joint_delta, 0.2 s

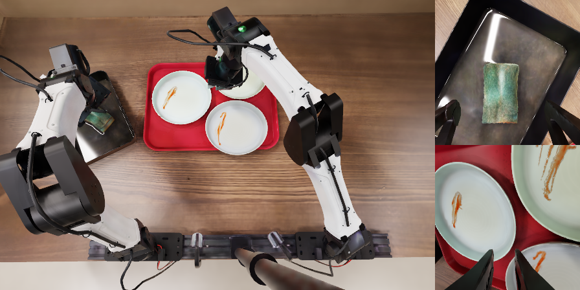R joints 31 145 138 -71 -15 34, 438 66 90, 4 34 -94, -3 -94 -34, 21. L joints 18 103 72 -37 -15 -34, 375 418 100, 27 36 -90, 82 -57 2, 79. Camera 27 52 806, 31 1 -95, -1 -100 -1

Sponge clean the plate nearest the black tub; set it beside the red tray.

R505524441562505505499 L506561447586506519499
